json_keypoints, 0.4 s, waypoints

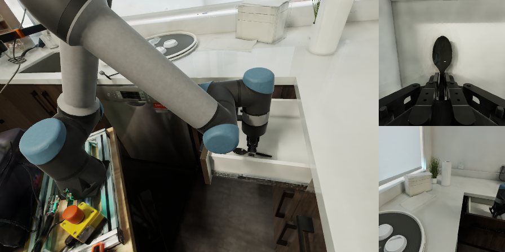R 70 -585 -123, 0 1 -100, 96 -29 0, 8. Camera -351 -446 420, 73 10 -67, -1 -99 -16
{"arm": {"points": [70.4, -586.1, -3.2, 56.5, -581.3, -123.2, 83.7, -589.6, -123.3]}}

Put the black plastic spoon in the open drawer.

{"arm": {"points": [70.4, -585.9, -3.4, 49.5, -578.7, -123.3, 90.8, -591.4, -123.5]}}
